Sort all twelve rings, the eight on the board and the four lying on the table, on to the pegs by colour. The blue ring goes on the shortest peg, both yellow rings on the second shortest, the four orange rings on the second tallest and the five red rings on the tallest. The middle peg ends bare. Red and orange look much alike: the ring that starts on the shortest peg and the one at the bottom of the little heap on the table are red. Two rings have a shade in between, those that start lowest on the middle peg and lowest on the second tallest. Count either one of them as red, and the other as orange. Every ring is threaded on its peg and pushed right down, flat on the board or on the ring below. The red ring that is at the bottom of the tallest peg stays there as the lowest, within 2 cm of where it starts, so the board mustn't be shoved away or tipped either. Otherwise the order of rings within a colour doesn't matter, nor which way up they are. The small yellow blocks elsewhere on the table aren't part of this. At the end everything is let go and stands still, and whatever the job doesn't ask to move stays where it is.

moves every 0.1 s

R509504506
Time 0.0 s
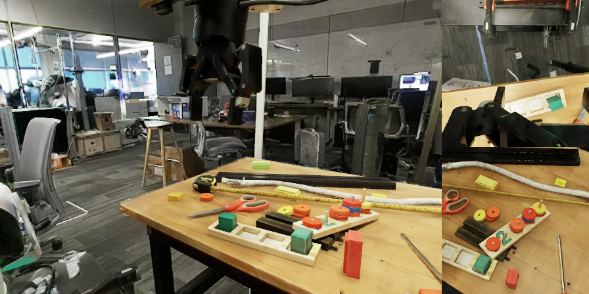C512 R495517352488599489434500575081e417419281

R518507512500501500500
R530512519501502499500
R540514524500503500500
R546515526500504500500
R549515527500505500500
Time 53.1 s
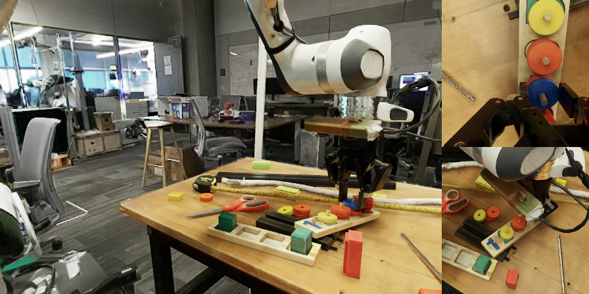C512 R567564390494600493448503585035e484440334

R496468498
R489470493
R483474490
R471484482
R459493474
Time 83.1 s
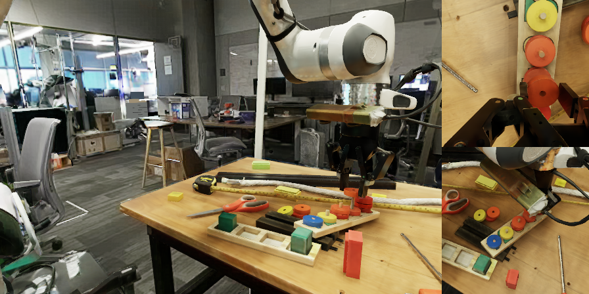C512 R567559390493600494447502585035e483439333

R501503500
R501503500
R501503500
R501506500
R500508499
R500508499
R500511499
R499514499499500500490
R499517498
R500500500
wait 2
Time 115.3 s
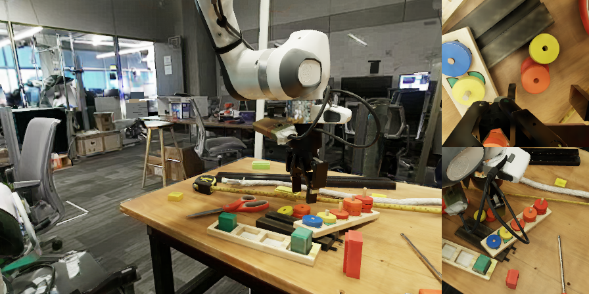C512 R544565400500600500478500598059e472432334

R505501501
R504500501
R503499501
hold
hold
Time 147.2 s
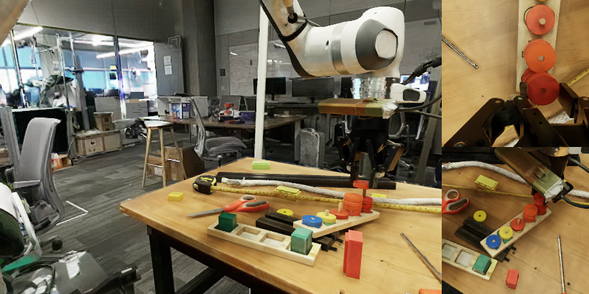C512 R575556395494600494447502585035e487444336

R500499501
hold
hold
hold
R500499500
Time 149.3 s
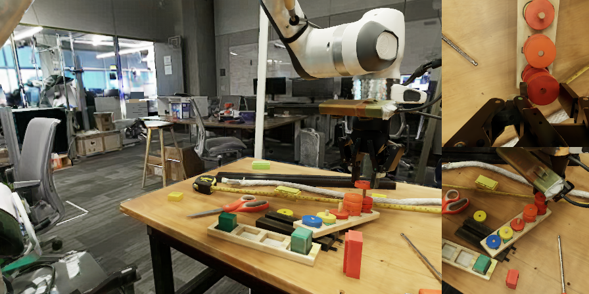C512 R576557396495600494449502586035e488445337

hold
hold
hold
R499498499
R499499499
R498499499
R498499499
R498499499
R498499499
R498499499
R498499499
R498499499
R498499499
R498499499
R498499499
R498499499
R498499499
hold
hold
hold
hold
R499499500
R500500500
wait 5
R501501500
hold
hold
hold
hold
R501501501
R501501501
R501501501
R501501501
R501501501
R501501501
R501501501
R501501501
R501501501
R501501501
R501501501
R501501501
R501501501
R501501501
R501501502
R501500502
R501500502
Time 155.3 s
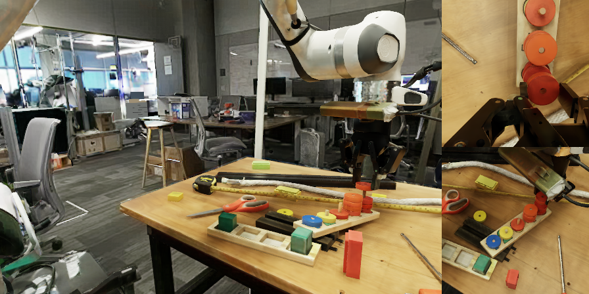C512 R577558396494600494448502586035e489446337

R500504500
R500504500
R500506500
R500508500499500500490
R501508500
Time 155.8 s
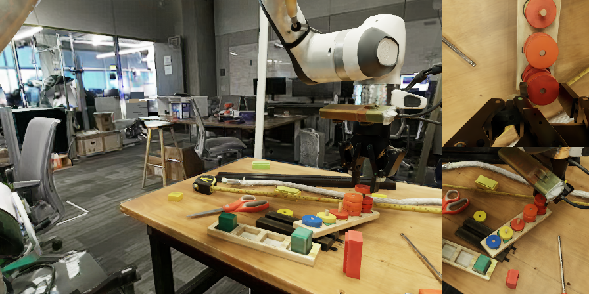C512 R576559396494600493448502586035e489447337

R501509500
R501509499
R501508499
R502505499
R503503500
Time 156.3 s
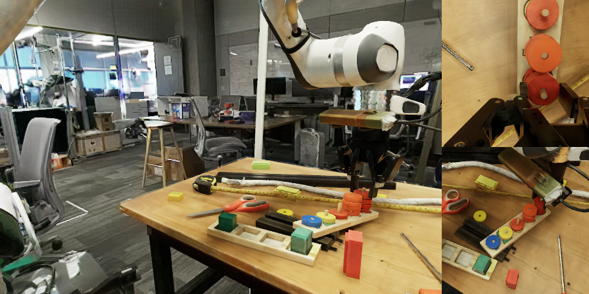C512 R576562396492599492448503586035e490448338

R503502500
R503501500
R503501500
R502501500
hold
hold
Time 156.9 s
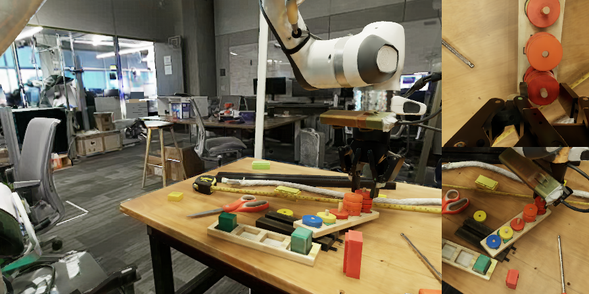C512 R577562396494600493448503586035e490448338

hold
hold
R499500499500500501519
R499500499500500501519
R499500499500500501519
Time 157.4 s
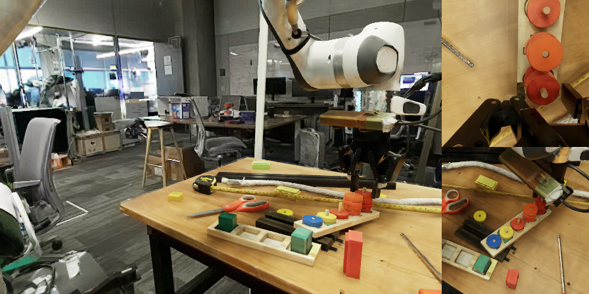C512 R577562396494600493448503586046e490448338

R499499499500500501512
R500489499
R500479500
R497473501500499500500
R493467501
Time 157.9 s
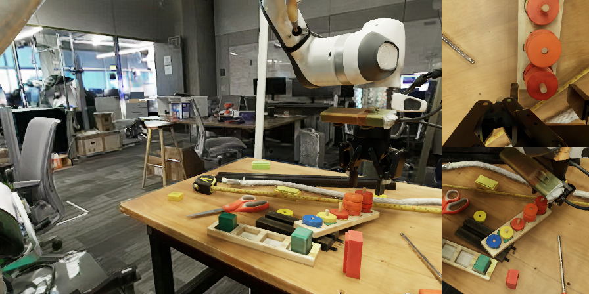C512 R578560397495600494448503586054e489447338

R476473502500495500500
R461480502501491500500
R460488500501491501500
R454493499501490500500
R452494497502489498500
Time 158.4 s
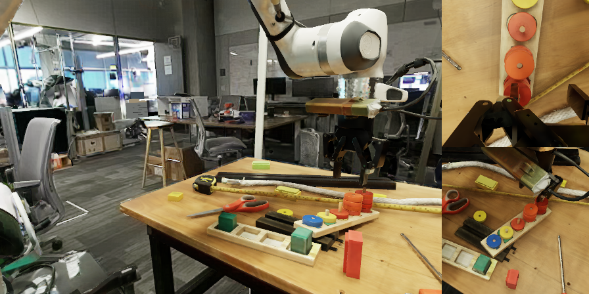C512 R568556400495600495442501581054e484441336

R450495497502488498500
R445495497503487497500
R443494497503487497500
R445494496503488497500
R450500495503489497500
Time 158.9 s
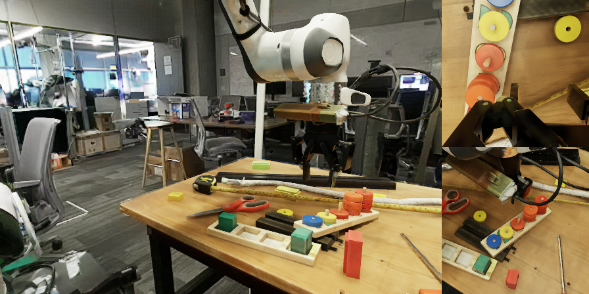C512 R551558402497600498432500573054e476434333

R458505495502491498500
R465509494502492498500
R473509495501493498500
R479506496501494498500
R484504497501495498500
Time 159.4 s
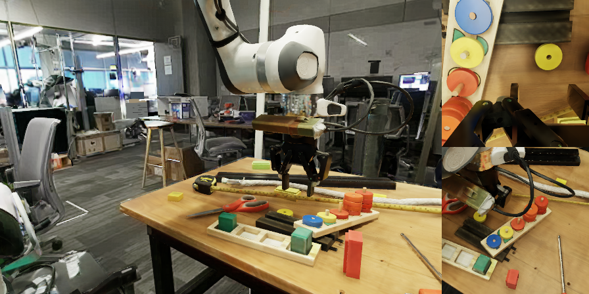C512 R541563401499600499427500568054e472431332

R487501498501496498500
R489500498501497499500
R489500499501497499500
R490500499501497499500
R490500500501497499500
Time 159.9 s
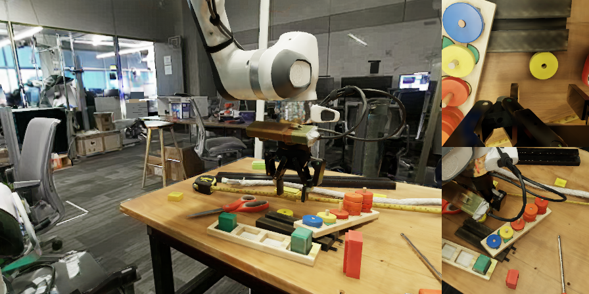C512 R538566401499600500426499567054e472431332

R491499500501497499500
R493498500500497499500
R495496499
R497495500
R498494499
R498494499
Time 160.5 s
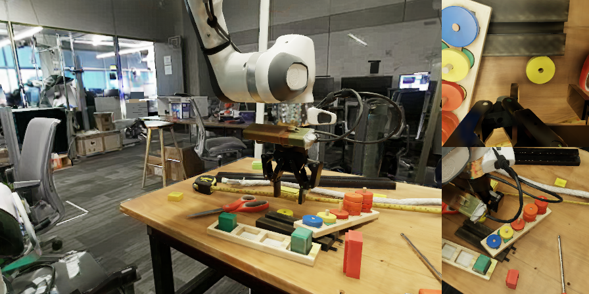C512 R536567401499600500425500566054e471431332

R498494499
R497495500
R497495499
R498497499
R499498499
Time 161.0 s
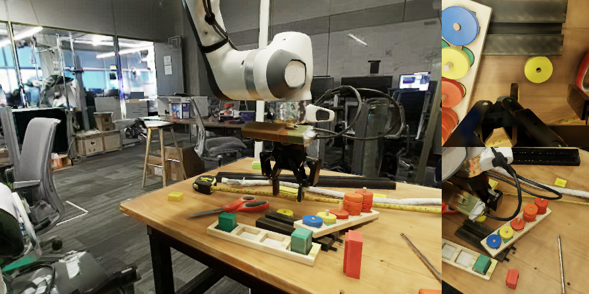C512 R536565401500600500424500565054e471430332

hold
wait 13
R500504500
R499506499
R498509498
R497512497
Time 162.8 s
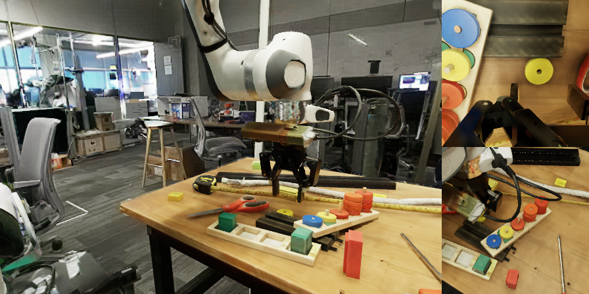C512 R535566401500600500424500565054e471430331

R497513496
R497513496
R498510497
R498509497
R498509497
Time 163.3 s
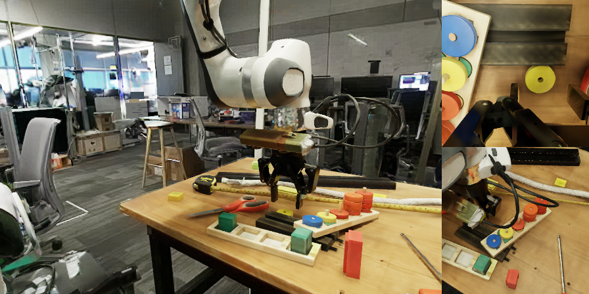C512 R534569399500600500424500565054e471431332

R497511496
R497512496
R497512496
R497512496
R498510497
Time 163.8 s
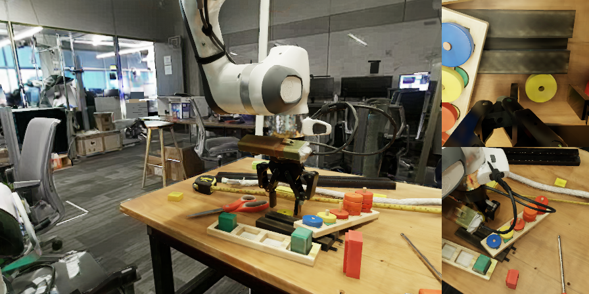C512 R533572398500600500424500565054e472431333

R499507497
R500505498
R500503499
R500502499
R500502499
R500502499
R500502499
hold
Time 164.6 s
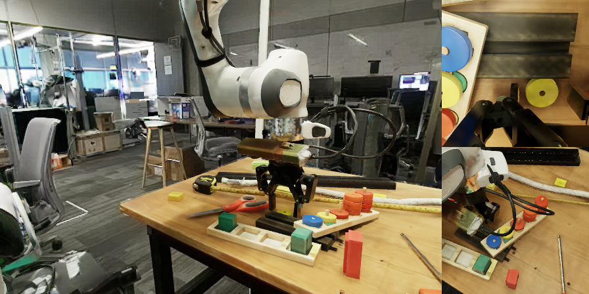C512 R533574398500600500424500565054e472432333

hold
hold
hold
R501500500500500500460
R501500500500500500460
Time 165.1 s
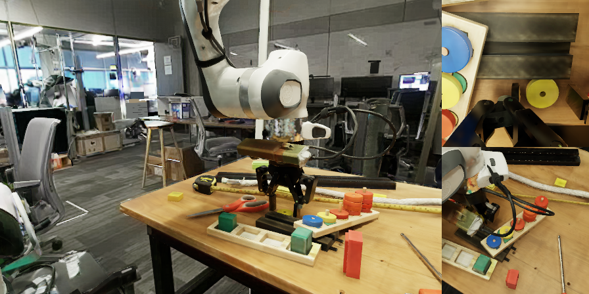C512 R533574398500600500424500565047e472432333

R501500500500500500460
R500500500500500500460
R500500500500500500465
R500500500500500500465
R500500500500500500465
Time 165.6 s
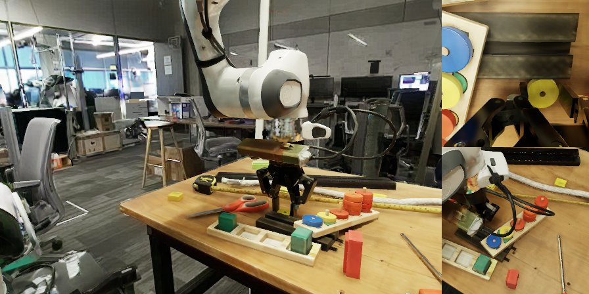C512 R533574398500600500424500565035e472431333

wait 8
R500492499
R499485499
R496469491500502500490
R494454484499504500490
R495448475498507502490
R495447468497509503490
R505460463496514503490
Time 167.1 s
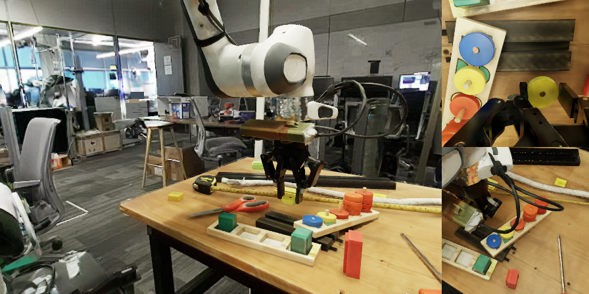C512 R536562393501600499426501568035e468427328

R512474462496517504490
R512486468496516504490
R513493473497516504490
R512495480497515504490
R511494485497514504490
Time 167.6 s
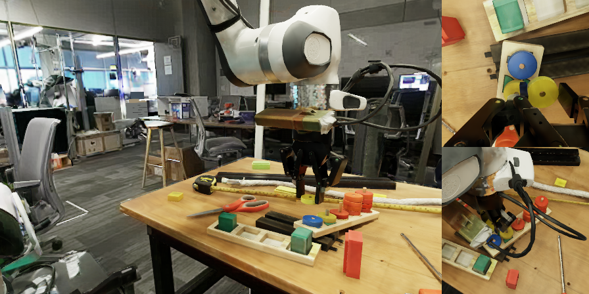C512 R542558381499600496438503578035e467425323

R510494490497512504490
R508496494498510504490
R507499498498508504490
R506503501499507503490
R505505503499507503490
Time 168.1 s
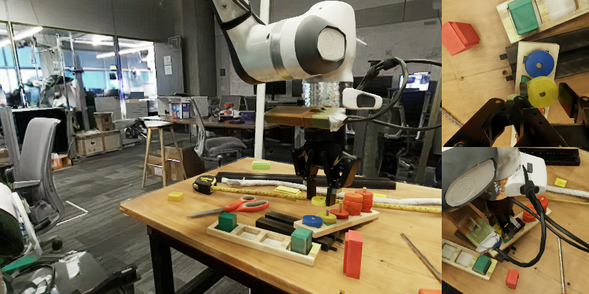C512 R546558378497600494443503582035e468425323

R505506503499506503490
R505505503499506503490
R505504504499505503490
R504503505499505503490
R502501505500505503490
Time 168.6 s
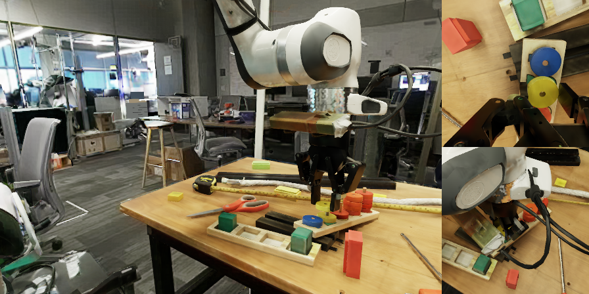C512 R548560377496600493445504583035e471427324

R500500505500505503490
R499498504500504503490
R499497504500504502490
R499497505500504502490
R499498504499503502490
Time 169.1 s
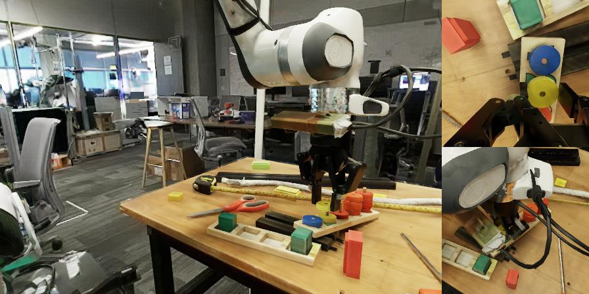C512 R548560378495600494446503584035e471427325

R498499503
R499500503
R498501502
R498501502
hold
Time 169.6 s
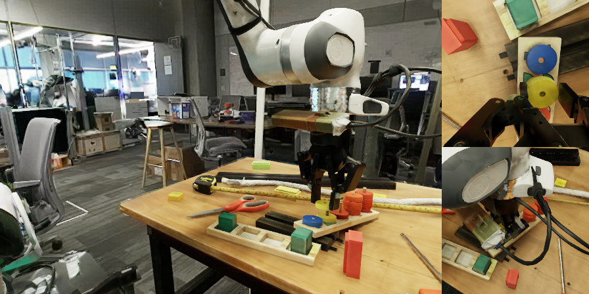C512 R548560378494600493448503585035e472428325

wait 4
R501499499
R501500500
hold
R502500500
R502501500
R502501500
R502502500
R503502501
R503503501
R503503501
R503503501
R503503501
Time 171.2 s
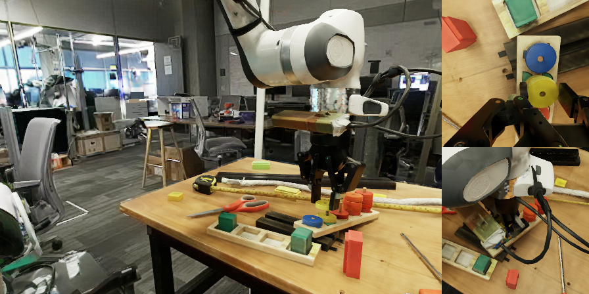C512 R548560379494600493448503585035e472428326

R503502500
R502502500
R502501500
hold
hold
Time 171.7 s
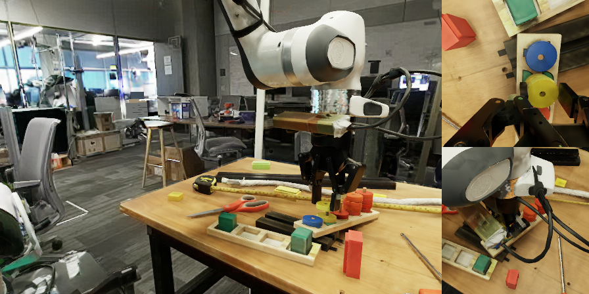C512 R549561379494600493448503585035e473428326

hold
R501501499
hold
R501501500
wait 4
R501501501
R501502501
R501502501
R502502501
R502502501
R502502502
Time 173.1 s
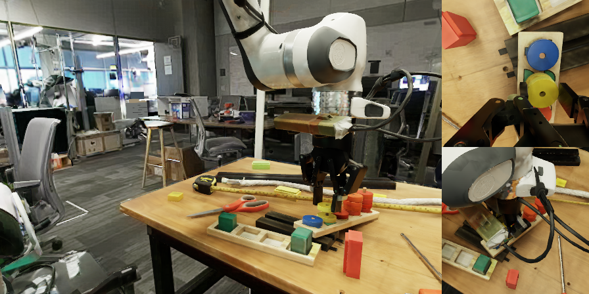C512 R549562379494600493448503585035e473429326

R501503501
R501503501
R501504501
R501504501
R500506500
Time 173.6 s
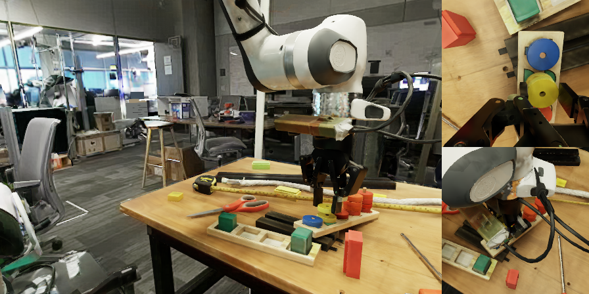C512 R549562379493599492448503585035e474429327

R499508499
R499507500
R499505500
R499502500
hold
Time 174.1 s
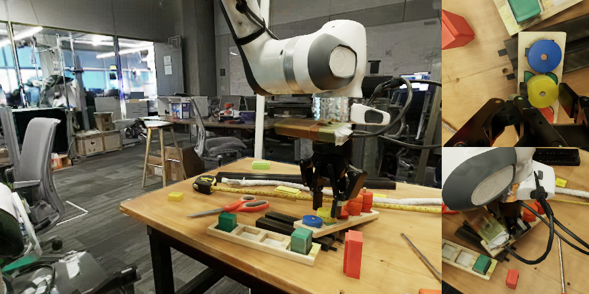C512 R549564379493599492448503585035e474430327

hold
R499500500500499500521
R498500499500499500521
R498500499500499500521
R498499499500500500515
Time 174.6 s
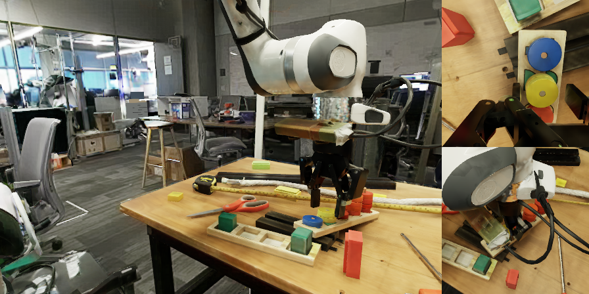C512 R550564379494600492447503585053e474430327

R502493501500500500506
R505487504
R513490508
R518493511
R519498512
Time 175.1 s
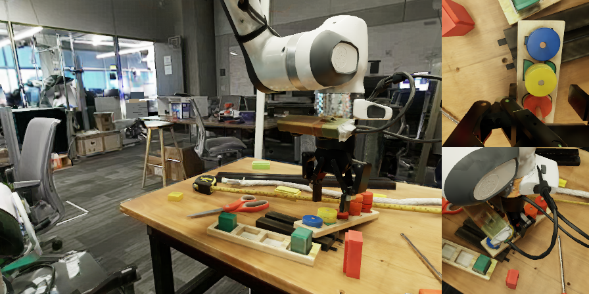C512 R552562381495600494447503585057e475430328

R517502510
R514508507
R511510505498500503500
R509511504499500503500
R508510503
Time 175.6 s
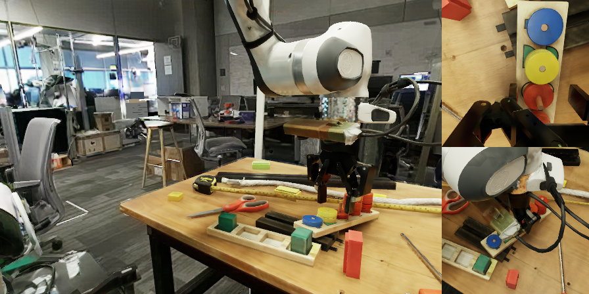C512 R555565384495600493447503585057e478433330

R508509503
R509509503
R508507503
R507505503
R506502502
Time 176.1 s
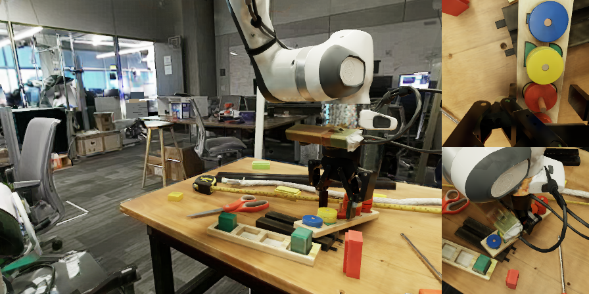C512 R556568384495600493447503585057e479435331

R506501502
R506500502
R504500501
R502500500
hold
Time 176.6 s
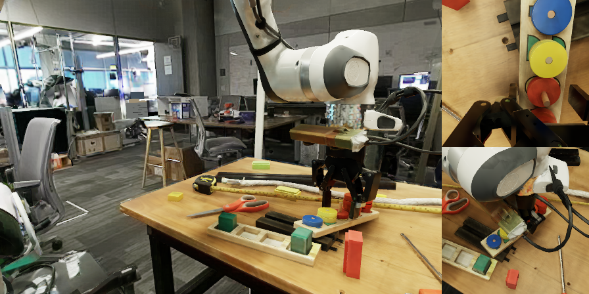C512 R558568384494600493447503585057e480436332

hold
R498500501
R498500501
R498500501
hold
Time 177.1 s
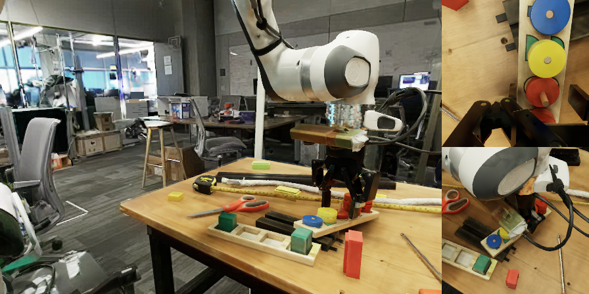C512 R558568385493600493447502585057e481436332

hold
hold
R500500499500500500460
R500500499499500500460
R499500499499500500460
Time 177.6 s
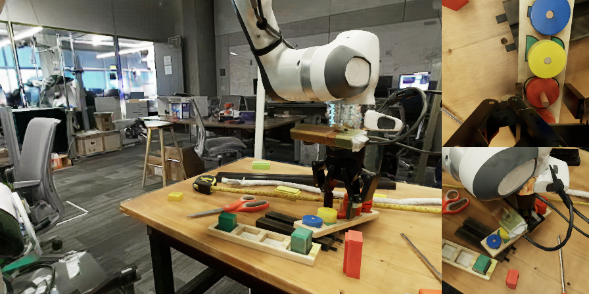C512 R558568385493600493447502585040e481436332

R500500500500500499460
R500500500500500499465
R500500500500500499465
R499496499500500499465
R498491499
R497484498
R495476497
